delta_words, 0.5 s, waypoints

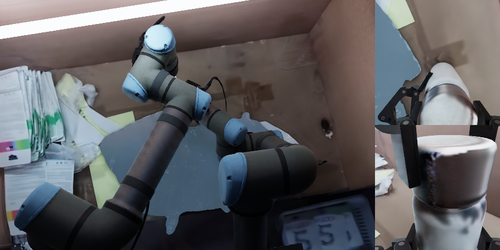R -65 1314 436, -71 36 60, 65 0 76, 66. L -64 1229 435, 0 100 -1, 13 0 99, 62. Camera 1405, 0 97 23, 100 0 0

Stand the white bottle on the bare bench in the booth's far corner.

R right 0 close 41 L right 1 down 1 away 3 cw 49 close 40
